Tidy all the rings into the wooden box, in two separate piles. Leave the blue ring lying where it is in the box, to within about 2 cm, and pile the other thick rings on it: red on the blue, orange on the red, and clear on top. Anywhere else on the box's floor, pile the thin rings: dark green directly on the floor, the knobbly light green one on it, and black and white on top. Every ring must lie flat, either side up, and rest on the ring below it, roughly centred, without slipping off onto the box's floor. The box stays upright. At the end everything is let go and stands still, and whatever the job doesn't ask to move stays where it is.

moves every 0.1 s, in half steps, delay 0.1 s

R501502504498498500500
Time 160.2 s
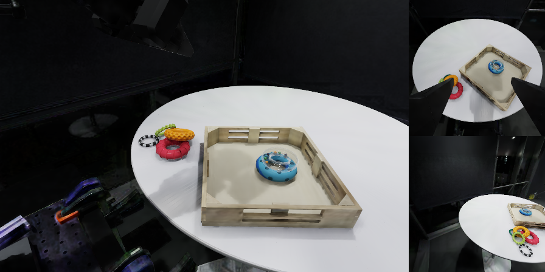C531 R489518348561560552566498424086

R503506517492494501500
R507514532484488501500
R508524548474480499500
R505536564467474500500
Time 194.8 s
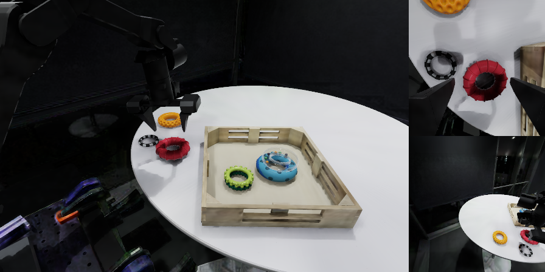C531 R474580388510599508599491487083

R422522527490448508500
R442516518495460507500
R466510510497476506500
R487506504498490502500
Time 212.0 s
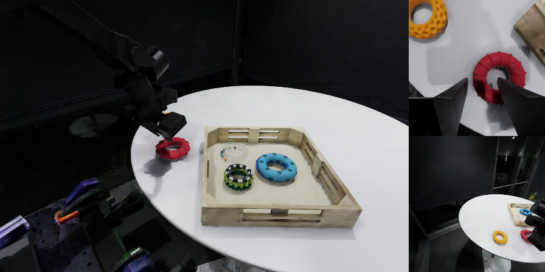C531 R473586386526592527577497436044

R501530508
R501528508
R501520504500500500489
R500514502500500500489
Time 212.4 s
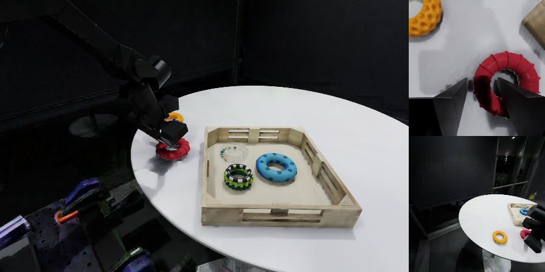C531 R473591387526592528576498436038

R500508500500500500472
R500502500500500500481
R500500500500500502484
R500500500500500500486
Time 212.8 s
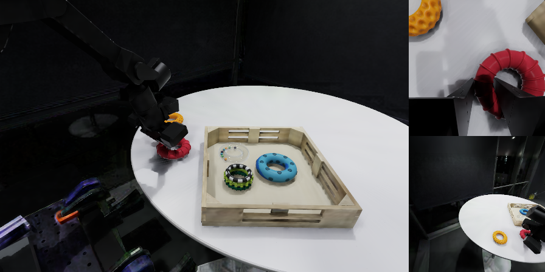C531 R473592387526592528577498436025

R500500500500500500486
R498502498498500500486
R500478500
R500456500
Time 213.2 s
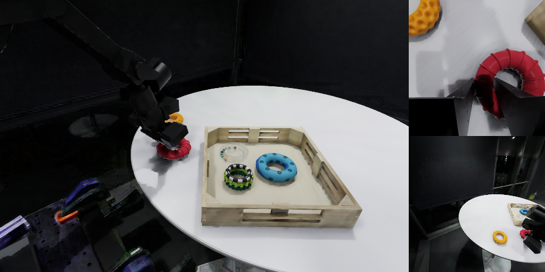C531 R473591387526593527577498436025

R528432501
R555422502502504500490
R571420502
R569420502500504500490
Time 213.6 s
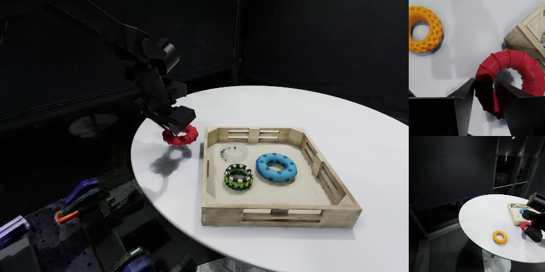C531 R482577387526593527575498433025

R540452501
R512484500
hold
hold
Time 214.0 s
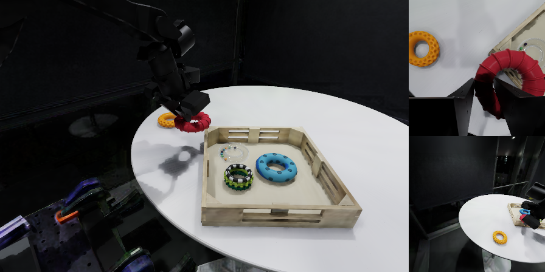C531 R487571388526593527575498434025

hold
hold
R514498499
R554500493500504500490
R605502480500508498490
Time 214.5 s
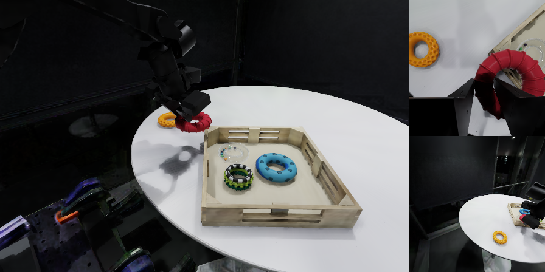C531 R489571388526593527574498433025

R645506459500510498490
R665512438500512500490
R666514422500512500490
R650514413500510498490
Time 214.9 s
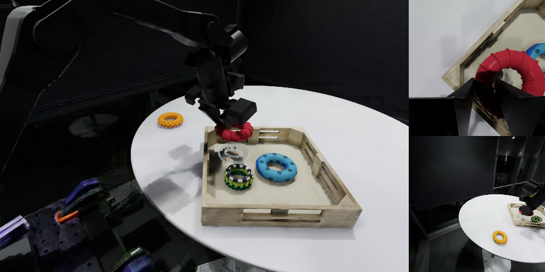C531 R518573378528593524569498427025

R618514421500508498490
R570510448
R528502479
R504500499
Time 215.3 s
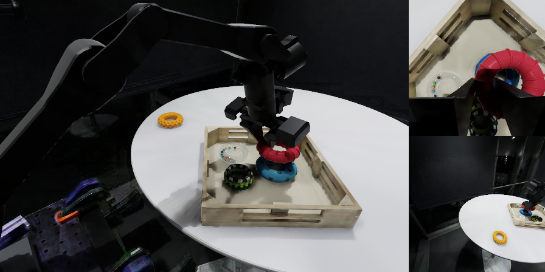C531 R538576364530593523565498424025

hold
hold
hold
hold
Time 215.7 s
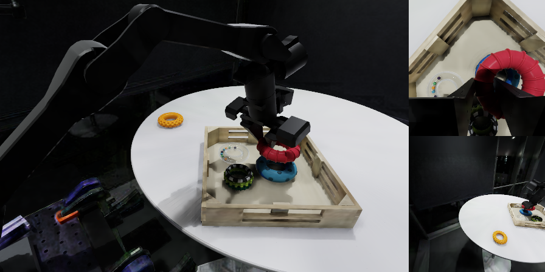C531 R538576364530593523565498424025

hold
R502510502
R506522503
R506532503
R506534503
R506522503
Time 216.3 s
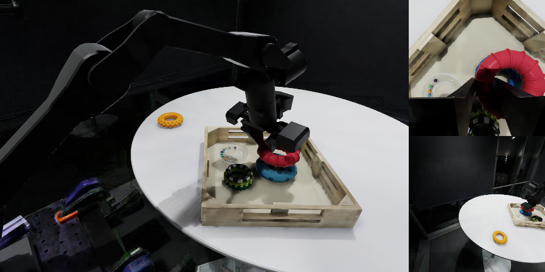C531 R539581365530593523565498424025

R504514501
R500512500
R500510500500500500514
R500506500500500500513
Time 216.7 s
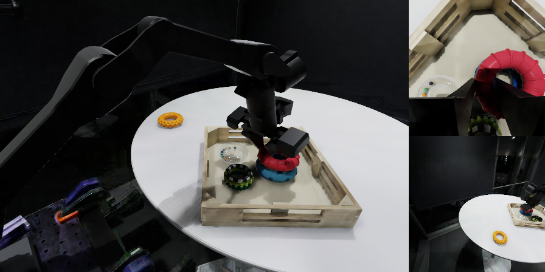C531 R539583365530593523565498424025

R498502500500500500511
hold
hold
hold
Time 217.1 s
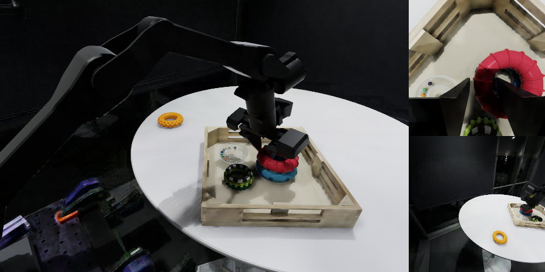C531 R539584365530592523565498424037

hold
R497480495
R493458495
R488428510503498494500
R481414527506494489500
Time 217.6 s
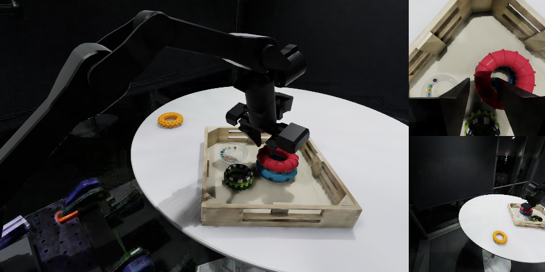C531 R538578365530592524565498424037

R478410535508492487500
R477408537510492488500
R488444520505496493500
R497480506
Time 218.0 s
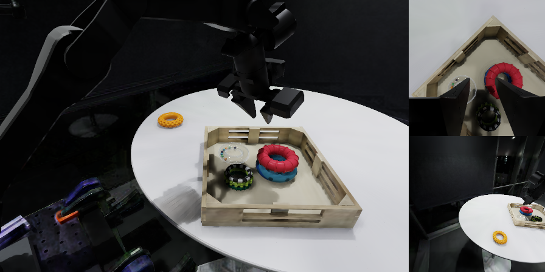C531 R535560372537588531569496428037

hold
hold
hold
hold
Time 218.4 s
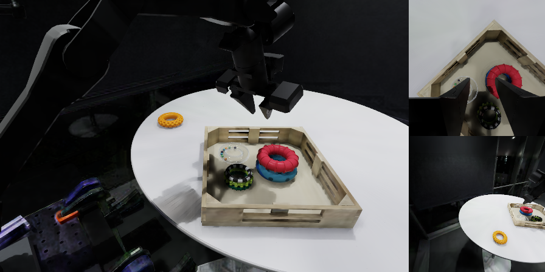C531 R534560372536588530569497428037

R491506517500496500500
R459524562500486502500
R413544621497472504500
R370562662497460504500
R335572672497454504500
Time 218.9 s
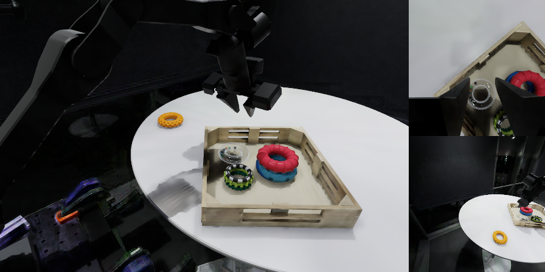C531 R519568392529589535581497441037

R317574658495454503500
R316572632495458503500
R345556596497466504500
R401534555498480502500
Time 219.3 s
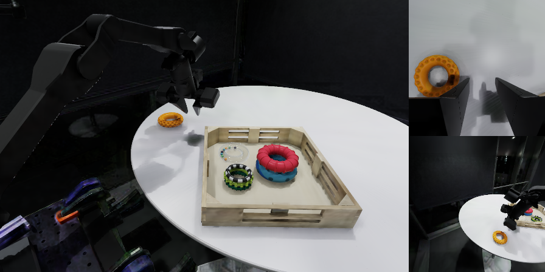C531 R488581418517591539594497465037

R460514521498492500500
R493500505
hold
hold
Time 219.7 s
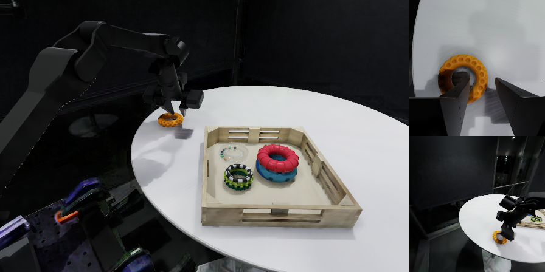C531 R479584422515591539595497470037

hold
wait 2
R500514502
R501524504
R503530505502502502500
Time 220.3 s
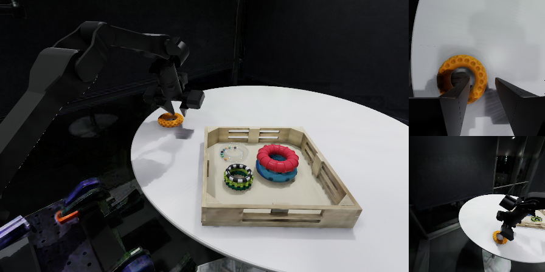C531 R480586423515591539595497470037

R501532506
R503528507
R501520504500500500494
R500512502500500500494
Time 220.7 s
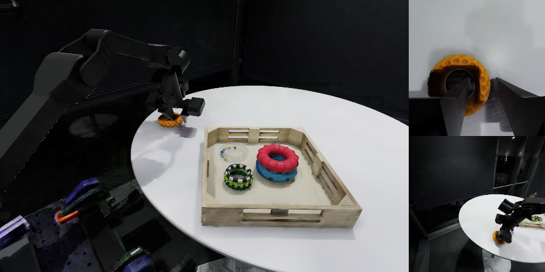C531 R480591424514591539595498470036

R500506500500500500475
R500502500500500500481
R500502500500500500489
hold
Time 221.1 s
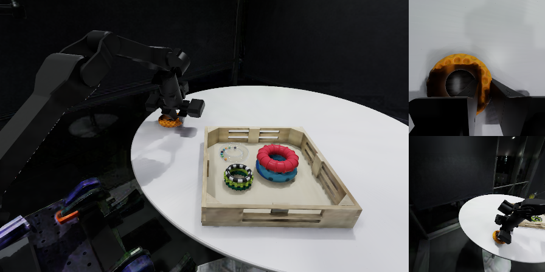C531 R480592424514591540595498470012

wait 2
R500480498500500500506
R498458498
R500418498507500497500
R500392498513500494500
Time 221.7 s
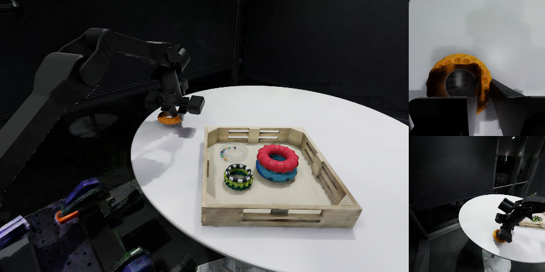C531 R479587424514591540595498470013

R500428500511500496500
R502476500
hold
hold
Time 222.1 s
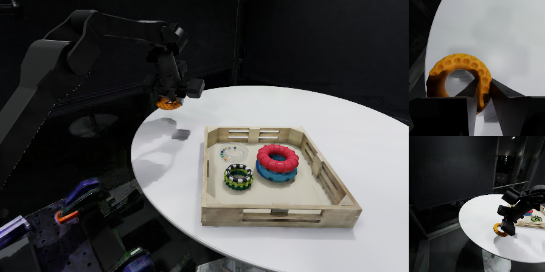C531 R480575424516588544595497470013

R500496500
hold
hold
hold
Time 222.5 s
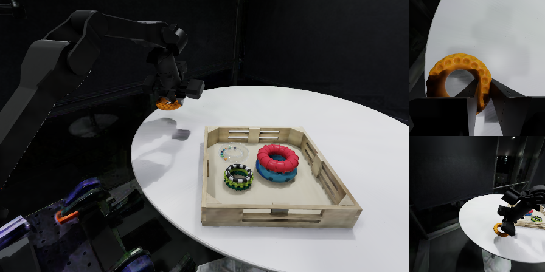C531 R480575424516588544595497470013

hold
R520496489500506500500
R576494459498520500500
R644486412496538501500
R693482362495554503500
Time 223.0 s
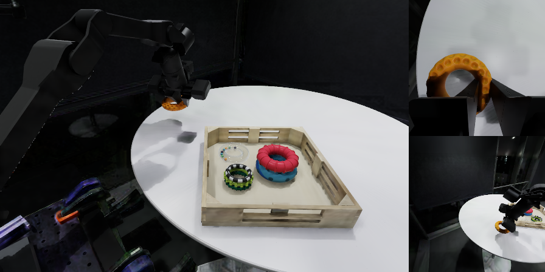C531 R493574416521589541591498458013

R711476318497564504500
R704478289497568504500
R678480274495566503500
R640482285495560503500
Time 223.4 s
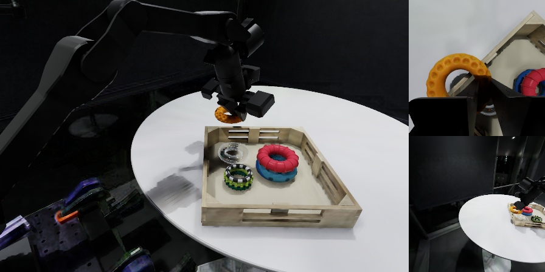C531 R530570381534590528567498426013

R594484326497546504500
R550490391500528502500
R518494458500512500500
R501500494
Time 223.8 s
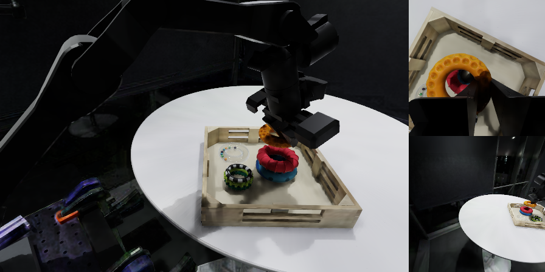C531 R546567350539591516543497410013

hold
hold
hold
hold
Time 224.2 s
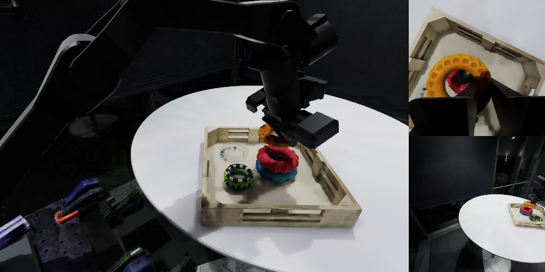C531 R546567351539591516543498410013

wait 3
R504512501
R506524503
R508530503
R508532503
R508530503
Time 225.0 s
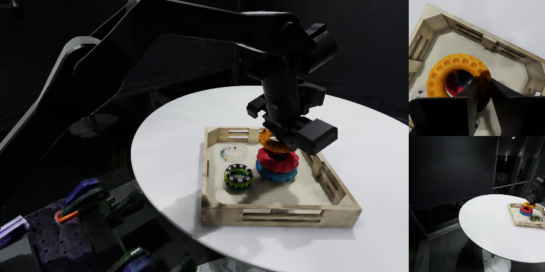C531 R547571351539591516543497410013

R505528505
R506522503
R504516501
R502512500
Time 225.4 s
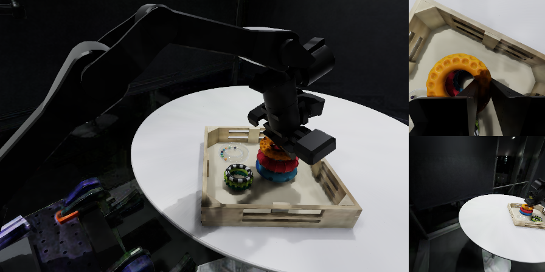C531 R548576352539591516543497410013

R500508502500498502522
R500502502500498502522
R500500500500500500513
hold
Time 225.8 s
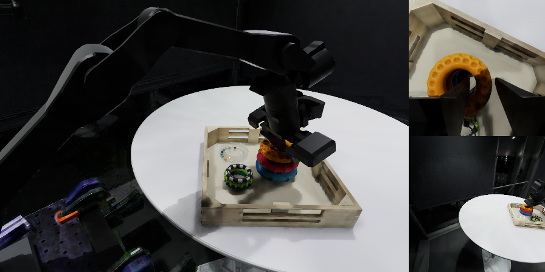C531 R548577352538591516543497410036

hold
hold
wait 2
R494478497
R491456496
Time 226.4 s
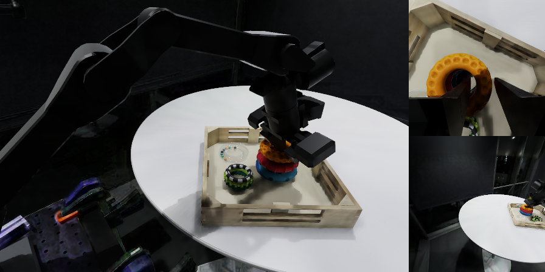C531 R548577351538591516543497410035

R487446506500498498506
R483448517500498498506
R487470514500500500505
R495490503
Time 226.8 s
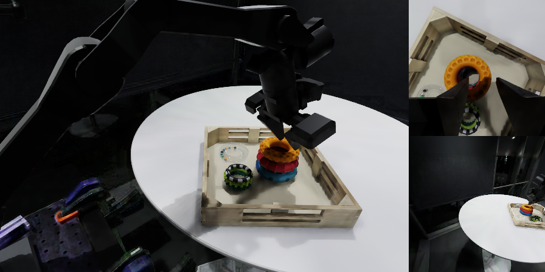C531 R546567353539591516544497410041

hold
hold
hold
hold
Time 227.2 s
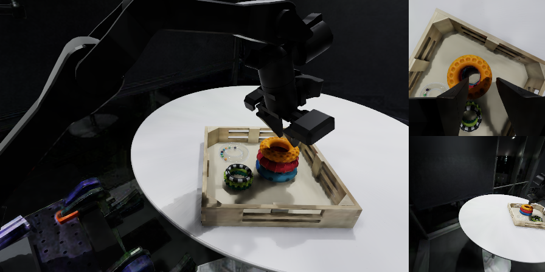C531 R546567353539591516544497410041

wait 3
R492498509
R470500529500498498500
R445504549503496496500
R422508559503496496500
R415508556503496496500
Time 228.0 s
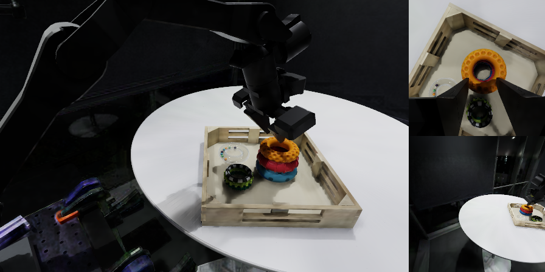C531 R538567360540590517545497411041

R423508543503498496500
R449508523
R480502509
hold
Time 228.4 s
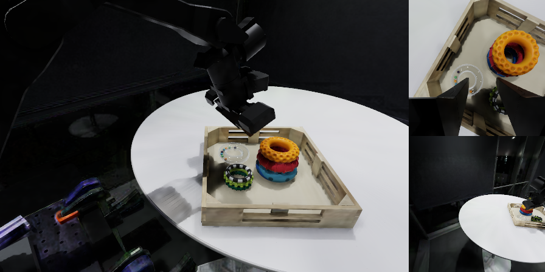C531 R525569367541589519546497411041

hold
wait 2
R500512500
R502524498
R500530500
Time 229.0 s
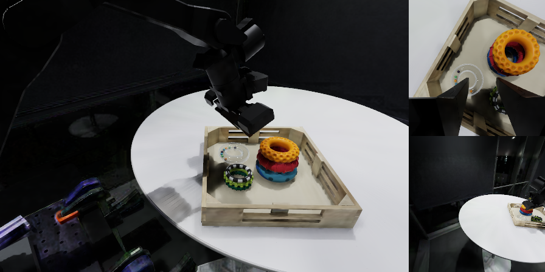C531 R525570367541589519546497411041

R500532500
R500532500
R502532500
R502530502
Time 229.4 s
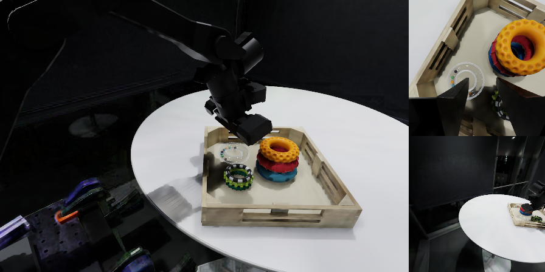C531 R525576367542589519546497411041

R500522500
R500522500
R500526500
R500532502500498500500
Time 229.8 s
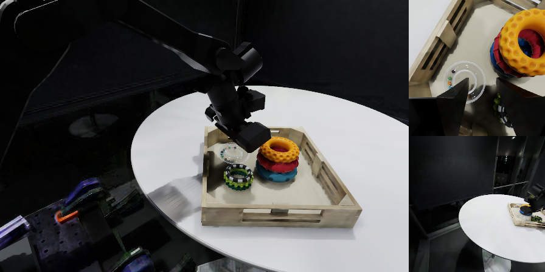C531 R525581367542589519546497411041

R500532502
R500532502
R500530502
R500530502
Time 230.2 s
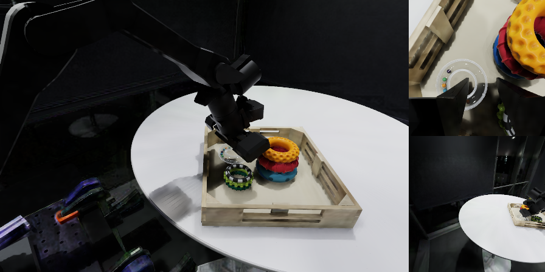C531 R525587367542589519546497411041

R500520502
R500512500502500500489
R498512500500500500489
R500506502500500500475
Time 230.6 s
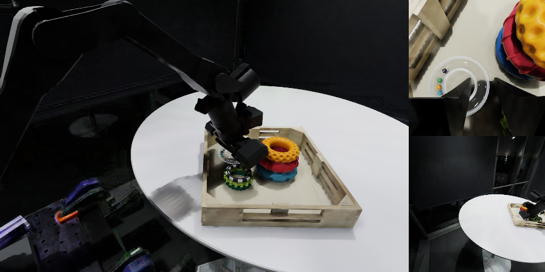C531 R525591367542589519546498411026

R500504500500500500483
R500500500500500500488
R500502500500500500490
R500500500500500500490
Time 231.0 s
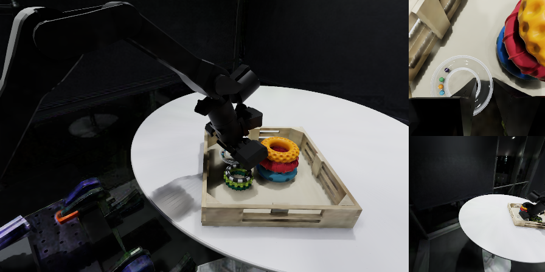C531 R525591368542589519546497411019

R500500500500500500490
R498480500
R498456500
R505428497
R511414494
R513410494
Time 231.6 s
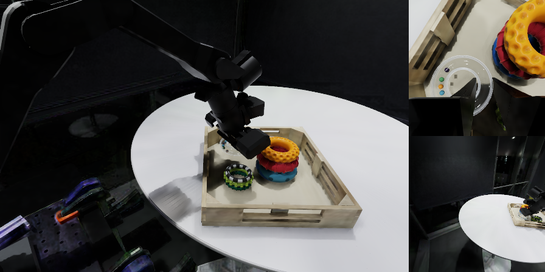C531 R526582367542589519546497411019

R513410494502502498490
R507448497
R502482500
R498502502
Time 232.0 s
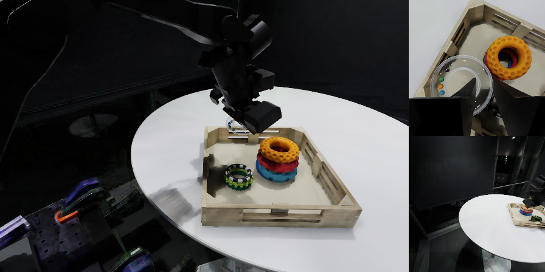C531 R528568366543588519545497411019

hold
hold
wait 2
R524494482
R573482442498504500490
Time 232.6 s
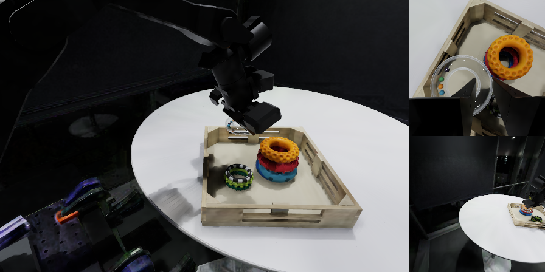C531 R528568366542589519546498411019

R609474402498506500490
R589478408
R541490454
R507500495
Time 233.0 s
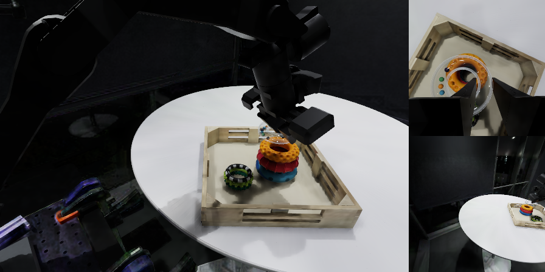C531 R545564350543589517543497410019

R497502504
hold
hold
hold
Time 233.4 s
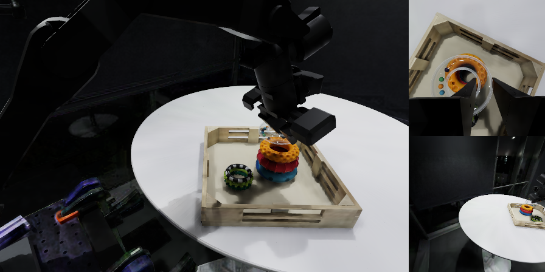C531 R545564350542589518543497410019

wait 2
R505510505
R511520508
R515526509498502502490
R514524511
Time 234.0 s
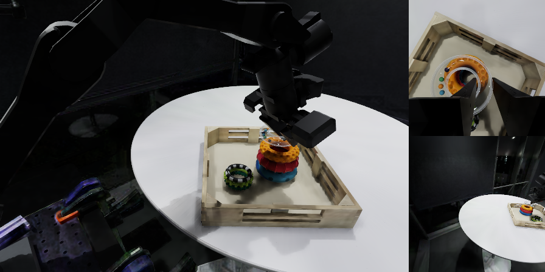C531 R546567351542589518543497410019

R512518510
R508516503
R504512501
R500508500500500500516
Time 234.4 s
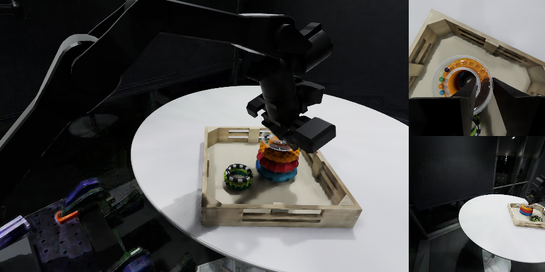C531 R548571353542589517543497410019

R498504500500500500516
R500500500500500500512
hold
hold
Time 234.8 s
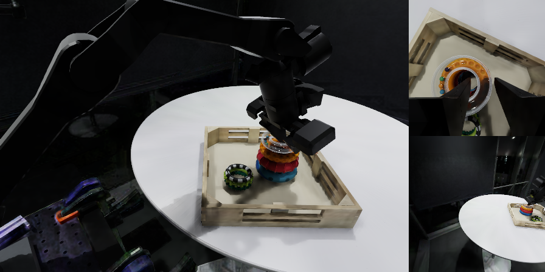C531 R548571353542589517543497410034

hold
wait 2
R496478499
R491456496
R479426490501500496527
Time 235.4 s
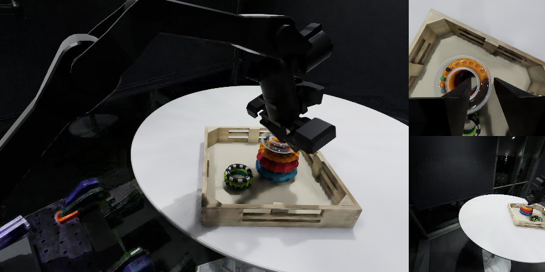C531 R547568352542589517543497410033

R474406487503500494526
R470398487503500492540
R470398487503500492523
R481440491503500496514
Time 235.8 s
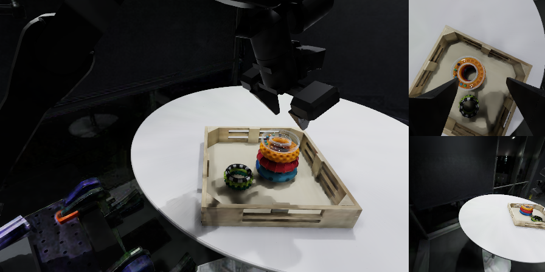C531 R542548350546587519543497410088

R492480497
hold
hold
hold
